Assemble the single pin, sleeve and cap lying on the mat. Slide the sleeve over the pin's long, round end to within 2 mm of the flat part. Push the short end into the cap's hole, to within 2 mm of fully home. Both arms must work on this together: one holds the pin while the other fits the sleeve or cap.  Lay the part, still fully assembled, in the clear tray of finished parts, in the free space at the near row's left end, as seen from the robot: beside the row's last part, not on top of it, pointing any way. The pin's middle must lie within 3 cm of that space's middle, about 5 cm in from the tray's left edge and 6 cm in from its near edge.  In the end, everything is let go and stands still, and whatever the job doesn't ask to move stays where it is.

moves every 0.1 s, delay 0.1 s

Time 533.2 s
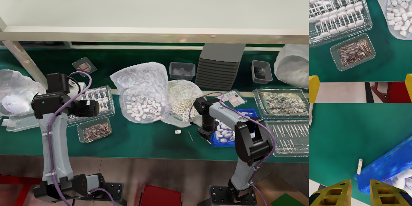C557 R569730344520597486568497573016 L426662351501588547600502495093

R502498496
R501499498
hold
hold
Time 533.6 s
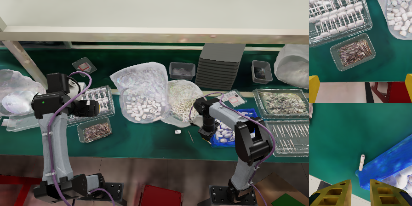C557 R570729342521596483568498574016 L426662351501588547600502495093

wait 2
R500507501498496497500
R500512502497492495500
R500514502496490495500
R499513503498491496500
R499509505500493497500
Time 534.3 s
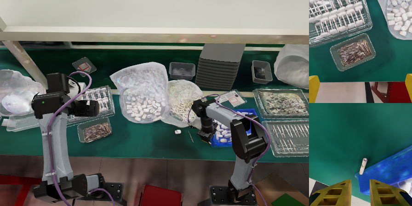C557 R571733341526594480563500578016 L426662351501588547600502495093

R499509506501495498500
R499511506501495498500
R499512506502495499500
R498512506502495499500
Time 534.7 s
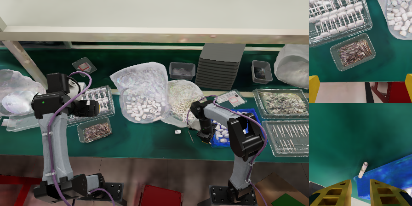C557 R571735341529593478559500580016 L426662351501588547600502495093

R498510506502496499500
R497508506502497500500
R497506506503498500500
R497504506503499501500
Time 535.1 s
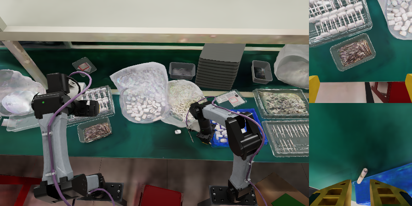C557 R572737341531593479557500582016 L426662351501588547600502495093

R497504505
R497503505
R498503504
R499502503
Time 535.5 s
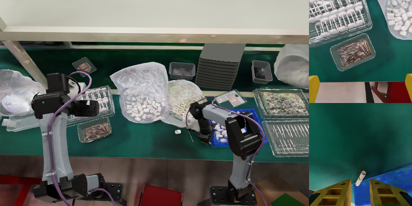C557 R571738342531593480557499582016 L426662351501588547600502495093

R499502502
R499501502
R500501502
R500501502
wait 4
R500503501
R501506501
R501509502
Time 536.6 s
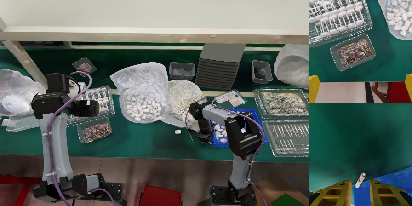C557 R571738342531593481556499583016 L426662351501588547600502495093

R501509502
R501507502
R501506502
R501506502
